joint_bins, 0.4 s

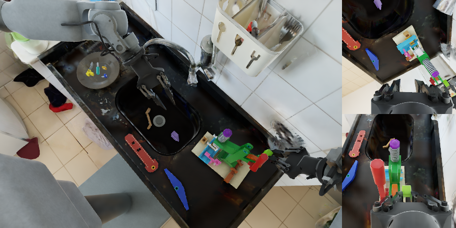R joints 58 56 -132 51 83 20 -80, 590 -293 413, -3 52 -86, 99 10 2, 17. L joints -40 -34 69 -101 136 -3 -57, 458 30 480, 3 -73 -68, 88 -31 37, 33. Camera 293 -157 1080, 23 25 -94, 73 -68 0

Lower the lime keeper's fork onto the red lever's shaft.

129 129 129 126 129 127 125 0 128 128 128 128 128 128 128 96
